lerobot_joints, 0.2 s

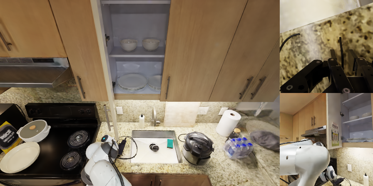R joints 62 78 -29 -86 19 154 -44, 560 296 21, 21 -31 -93, -96 12 -25, 27. Camera -124 4 1273, 81 13 -57, 16 -99 0
{"j1.pos": 61.5, "j2.pos": 77.6, "j3.pos": -29.1, "j4.pos": -86.4, "j5.pos": 18.9, "j6.pos": 154.2, "j7.pos": -44.2, "grip.pos": 30}

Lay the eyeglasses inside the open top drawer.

{"j1.pos": 60.8, "j2.pos": 77.4, "j3.pos": -28.4, "j4.pos": -86.4, "j5.pos": 18.9, "j6.pos": 154.6, "j7.pos": -44.6, "grip.pos": 0}
